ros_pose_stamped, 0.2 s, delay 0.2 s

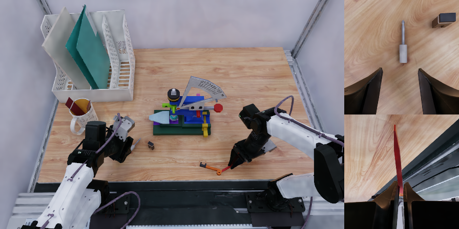R 123 -168 59, -20 22 -95, -89 -46 7, 6. L 196 235 62, 59 -42 -69, -60 -80 -2, 46. Camera -200 51 920, 53 0 -85, -1 -100 -1
right_pose: {position: {x: 0.1226, y: -0.1680, z: 0.0587}, orientation: {x: -0.842, y: 0.518, z: 0.143, w: 0.045}}
right_gripper: {position: 0.0058}
left_pose: {position: {x: 0.1960, y: 0.2349, z: 0.0616}, orientation: {x: 0.871, y: -0.294, z: 0.377, w: 0.116}}
left_gripper: {position: 0.0460}

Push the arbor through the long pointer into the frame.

right_pose: {position: {x: 0.1226, y: -0.1680, z: 0.0587}, orientation: {x: -0.842, y: 0.518, z: 0.144, w: 0.044}}
right_gripper: {position: 0.0000}
left_pose: {position: {x: 0.1949, y: 0.2323, z: 0.0467}, orientation: {x: 0.877, y: -0.291, z: 0.363, w: 0.121}}
left_gripper: {position: 0.0453}
